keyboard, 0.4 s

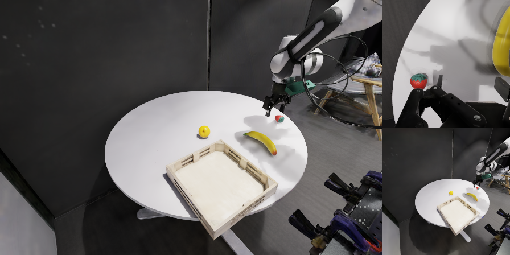R 386 481 778, 0 100 -3, -91 -1 -42, 83. Camera 588, -2 57 82, 100 4 0

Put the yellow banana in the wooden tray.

> a27 f1 s36 e1
